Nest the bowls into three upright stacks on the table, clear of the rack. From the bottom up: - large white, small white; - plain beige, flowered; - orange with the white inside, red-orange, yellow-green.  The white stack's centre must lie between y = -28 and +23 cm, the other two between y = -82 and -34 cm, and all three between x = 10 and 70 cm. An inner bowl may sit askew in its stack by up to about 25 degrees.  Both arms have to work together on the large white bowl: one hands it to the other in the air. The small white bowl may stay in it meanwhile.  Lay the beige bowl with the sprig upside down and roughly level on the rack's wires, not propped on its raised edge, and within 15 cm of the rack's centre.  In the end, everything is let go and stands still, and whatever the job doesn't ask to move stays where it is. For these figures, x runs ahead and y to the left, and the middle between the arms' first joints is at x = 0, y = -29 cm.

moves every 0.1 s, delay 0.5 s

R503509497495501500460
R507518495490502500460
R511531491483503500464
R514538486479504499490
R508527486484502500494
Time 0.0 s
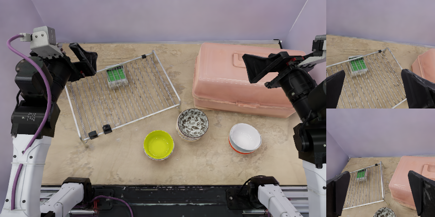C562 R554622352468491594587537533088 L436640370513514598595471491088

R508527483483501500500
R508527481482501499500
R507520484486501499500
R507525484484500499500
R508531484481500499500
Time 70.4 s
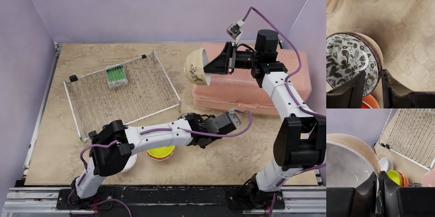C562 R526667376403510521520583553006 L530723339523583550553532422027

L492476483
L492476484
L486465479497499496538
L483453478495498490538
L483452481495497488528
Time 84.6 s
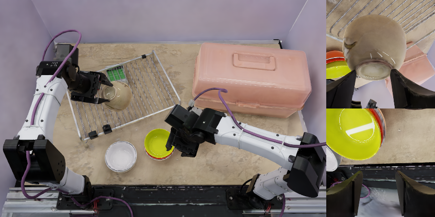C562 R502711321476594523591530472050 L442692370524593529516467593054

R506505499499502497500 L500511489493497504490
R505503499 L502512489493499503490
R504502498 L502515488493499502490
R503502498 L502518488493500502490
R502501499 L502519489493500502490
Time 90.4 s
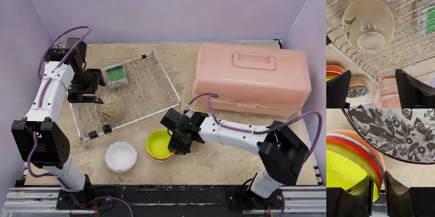C562 R502729327484596522592522469015 L435696372502599516501484599069

R518466473499495508490 L498497507503500498500
R514472477499495507490 L498498505
R521480478498495506490 L498498505
R527487479497496504490 L497498505
R534489479497496503490 L498499503
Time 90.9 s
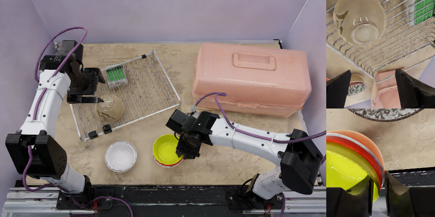C562 R509720319488598518594517472015 L436693372504596527501473596069

R539488483498497504490
R541490490499497504490
R538495493499498504490
R537500496499497503490
R535503497499497503490
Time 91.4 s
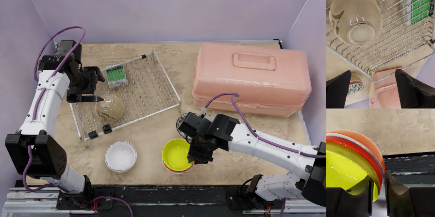C562 R519713311486598516596518477015 L435693373505596528500472596069

R533505501500497503490
R530507502501496504490
R526508504501496504490
R523509505502496505490
R521509507502496505490
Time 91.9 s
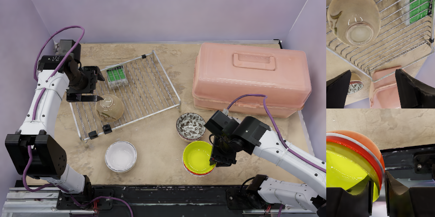C562 R536712309488598515596516476015 L435692374506595529500471596069

R520510509504496505490
R519514512505496505490
R517519514506496505490
R509526513507495505490
R501530513507494506490
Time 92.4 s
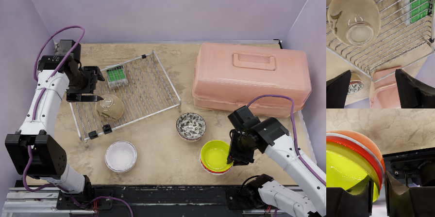C562 R551716311491599514595513472015 L435693374506596529501471596069

R493524512508494506490
R490516513508496507490
R489508515508498507490
R491508512507499506490
R493507509505500504490
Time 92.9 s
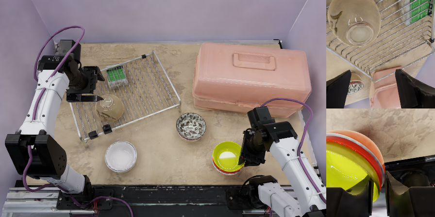C562 R562724312493599512595510470015 L435693374506596529501471596069

R495506508505501504490
R496505507504501503490
R496505506504501503490
R496505506504501502490
R497505506503501502490
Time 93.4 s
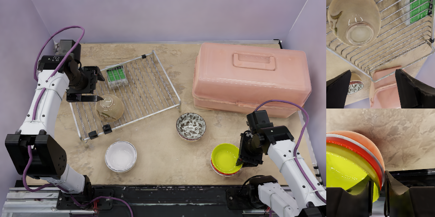C562 R561728313489598514596514475015 L435693374506596529501471596069

R498503504502501501532
R499502504502501501532
R499501503502501500529
R499499502
hold
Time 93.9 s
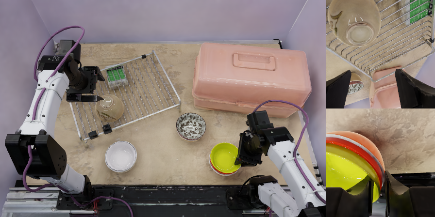C562 R560729314487598517595517476015 L435693374506596529501471596069

hold
hold
R502488497
R503477495
R505463492
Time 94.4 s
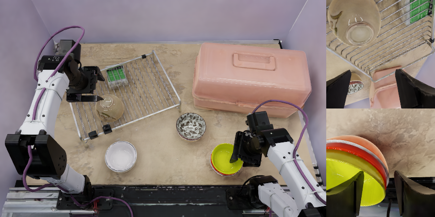C562 R560730316486597519595519475046 L435693374506596529501471596069

R506451492
R506461491
R505465492497498500500
R505469495496497500500
R504473498497497500500
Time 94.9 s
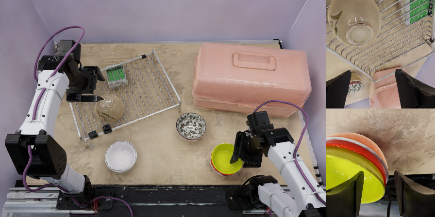C562 R560728315486597518595518474046 L435693374506596529501471596069

R503472500499497500500
R501475496499496501500
R500474497500497501500
R500476498500497502500
R499481494500497502500
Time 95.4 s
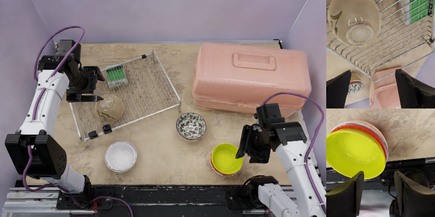C562 R562714315487597521595518473046 L435693374506596529501471596069

R499485491500497502500
R497487489501497502500
R497487490501498502500
R497485490503498502500
R497485491503499502500
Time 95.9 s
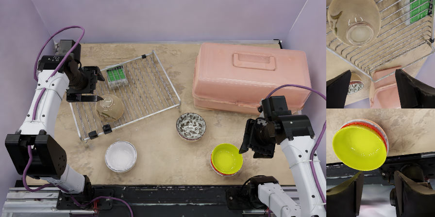C562 R563706316487597522595518474046 L435693374506596529501471596069

R497487493502499502500
R497490495
R497492496
R497492498
R497492498
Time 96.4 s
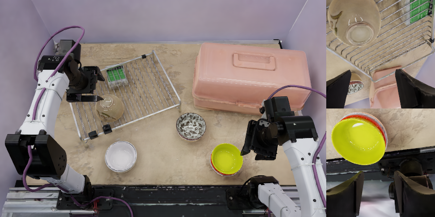C562 R563704314487597521595518474046 L435693374506596529501471596069

R497492498
R497494499
R498496499
R499499499
hold
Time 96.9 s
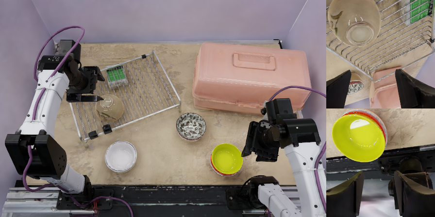C562 R563702312487597523595518474046 L435693374506596529501471596069

hold
hold
hold
hold
hold
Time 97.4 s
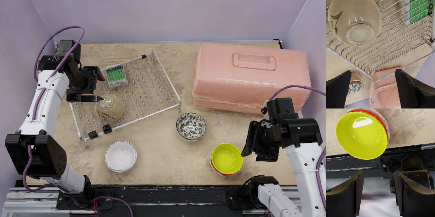C562 R562701312486596523595520475046 L435693374506596529501471596069

hold
hold
hold
hold
hold
